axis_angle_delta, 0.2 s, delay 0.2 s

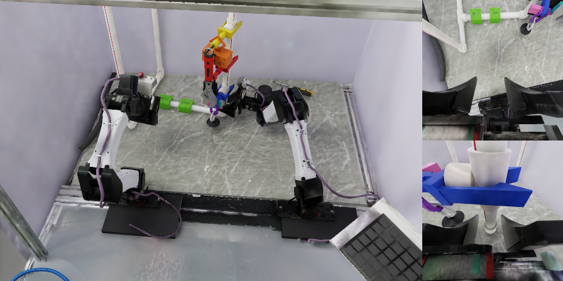R 472 20 74, 22 97 1, 97 -22 2, 57. L 201 277 232, 70 -16 -69, -23 -97 -1, 69. Camera -740 -45 1165, 67 7 -74, 9 -100 -1

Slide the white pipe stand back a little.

right position: 0.3 0.1 -1.0; rotation: -0.32 0.36 -0.88 1.4; gripper: 5.7
left position: 0.0 0.0 0.0; rotation: 0.19 0.79 -0.58 0.1; gripper: 6.9
